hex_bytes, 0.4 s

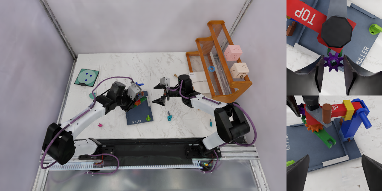R 59 804 471, -96 23 15, 13 -13 98, 85. L -83 834 421, 54 74 41, 60 1 -80, 30. Camera 953, -1 87 50, 100 1 0

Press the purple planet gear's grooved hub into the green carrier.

8008008008008008000157FF7FC7F680080580AFFF
